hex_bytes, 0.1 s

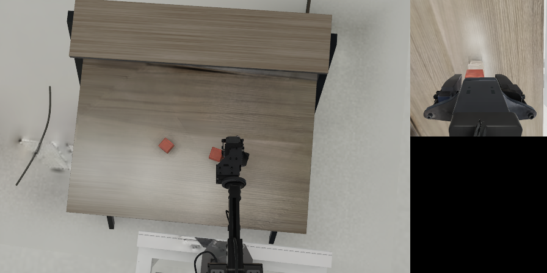R 61 1189 104, 2 100 -3, -30 -2 -95, 49. Camera 1303, 0 99 13, 100 0 0

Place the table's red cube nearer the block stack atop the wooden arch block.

8047F97698087FE800028
